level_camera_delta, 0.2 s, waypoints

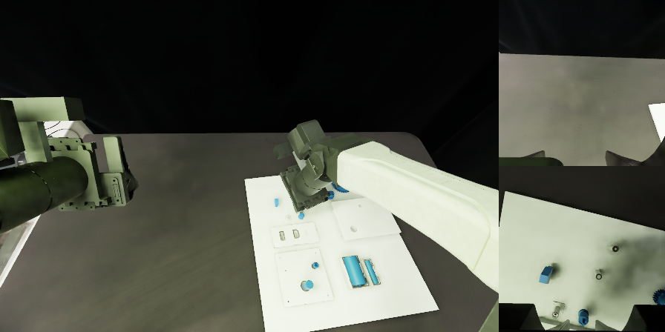R 138 514 214, -8 97 22, 93 0 36, 30. L -242 330 180, -3 67 74, 100 0 4, 72. Camera 564, 0 83 56, 100 0 0

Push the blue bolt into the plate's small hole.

R503519494498499499501
